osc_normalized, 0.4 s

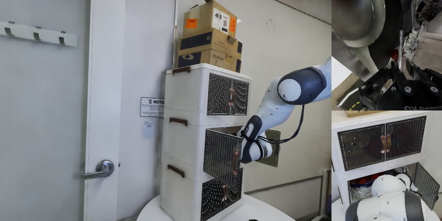R 759 -382 339, 65 -44 -62, 59 -22 78, 26. Camera 152 570 628, 82 -57 -4, -57 -82 5

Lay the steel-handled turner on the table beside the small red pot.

[0.056, -0.044, -0.045, 0.078, 0.040, 0.008, 0.39]
